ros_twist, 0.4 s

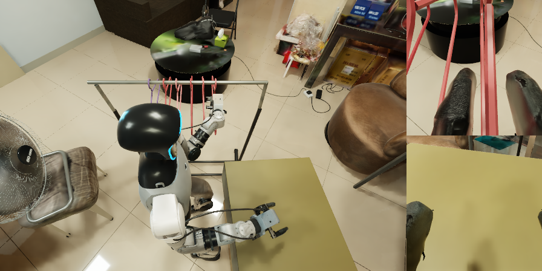R 375 -132 821, 93 21 -29, 22 -98 -2, 79. L 232 429 873, 11 94 -32, 99 -12 -2, 23. Camera 73 -269 1584, 8 58 -81, 99 -14 0

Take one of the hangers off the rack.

right_twist: {linear: {x: 0.000, y: 0.000, z: 0.000}, angular: {x: 0.00, y: 0.00, z: 0.00}}
right_gripper: {position: 0.079}
left_twist: {linear: {x: 0.003, y: -0.001, z: 0.005}, angular: {x: -0.01, y: 0.00, z: 0.01}}
left_gripper: {position: 0.000}
